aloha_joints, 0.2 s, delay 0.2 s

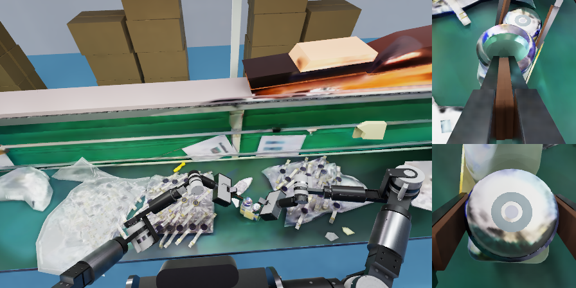R joints 4 48 -17 -114 74 42 22, 437 -268 92, 32 48 -82, 83 -55 0, 48. L joints -139 -110 150 -73 -57 66 27, 470 -182 148, -10 -76 -64, -99 14 0, 0. Camera -58 -39 1146, 68 -3 -73, -7 -100 -2
[-2.426, -1.926, 2.615, -1.271, -1.000, 1.160, 0.473, 0.00, 0.066, 0.830, -0.301, -1.986, 1.286, 0.737, 0.379, 0.65]

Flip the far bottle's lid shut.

[-2.435, -1.953, 2.620, -1.242, -0.996, 1.151, 0.468, 0.00, 0.066, 0.830, -0.301, -1.986, 1.286, 0.737, 0.379, 0.59]
